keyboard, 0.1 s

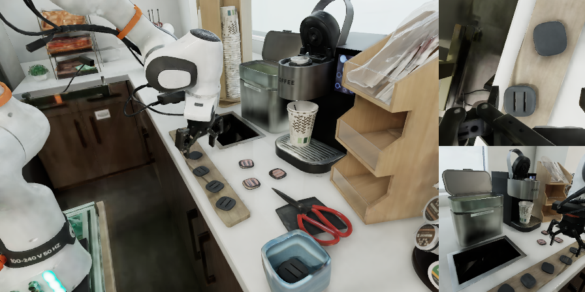R -96 411 704, -17 97 19, 77 1 63, 84. Camera 478, -4 49 87, 100 9 0

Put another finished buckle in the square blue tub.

> d1 f9 s3 k2 l1 x1
